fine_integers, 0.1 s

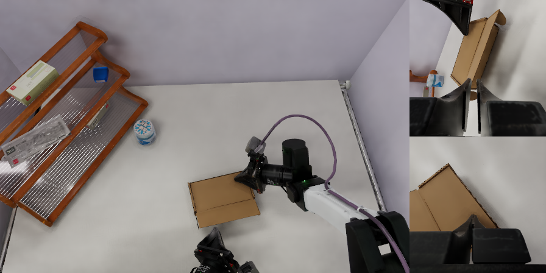R 358 -108 70, 31 85 -41, 88 -42 -20, 0. L 199 -36 85, 82 -51 -26, -50 -42 -76, 12. Camera 58 13 918, 46 -3 -89, -4 -100 1
35828,-10792,6953,-19069,-10374,-10486,0,19888,-3638,8457,-17408,15550,-17673,1152

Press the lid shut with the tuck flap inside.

35830,-10790,6958,-19057,-10381,-10503,0,20406,-3775,9018,-20488,13421,-18701,884
